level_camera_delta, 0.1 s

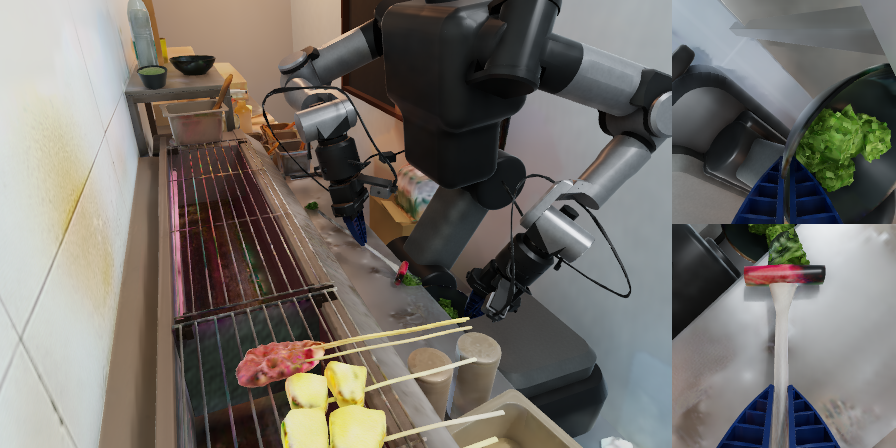R 54 499 842, 29 95 -12, -39 0 -92, 9. L 299 641 745, -42 89 17, -83 -45 33, 3. Camera 583, 0 48 88, 100 1 0

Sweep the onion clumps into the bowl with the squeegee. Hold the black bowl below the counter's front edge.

R529500485500497500491 L500500500500500500497
